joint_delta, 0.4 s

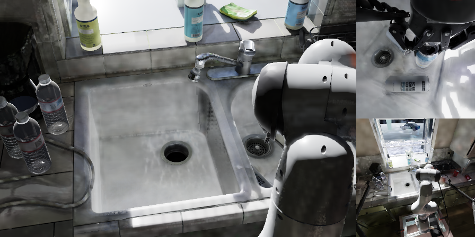R joints -9 15 -18 -134 4 148 38, 444 -245 -95, -4 -1 -100, -94 -35 4, 61. Camera -261 239 890, 70 -12 -71, -17 -99 0

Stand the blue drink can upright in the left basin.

R509450488490471460525499
